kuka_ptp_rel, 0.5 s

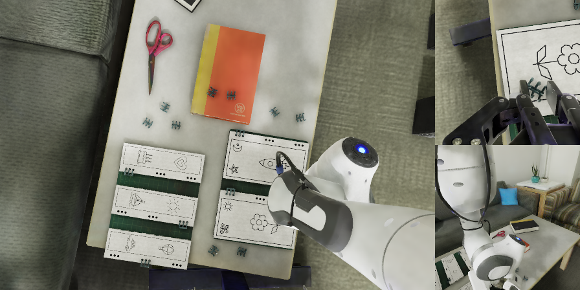R joints -21 73 2 -102 -4 148 1, 369 -122 56, -46 15 -88, 31 95 0, 26. Camera 506 109 965, 5 -5 -100, 0 -100 5

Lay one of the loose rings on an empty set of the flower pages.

PTP_REL {A1 -0.03, A2 2.30, A3 -0.09, A4 4.98, A5 -0.64, A6 -2.76, A7 -1.14}
GRIP(8.3)
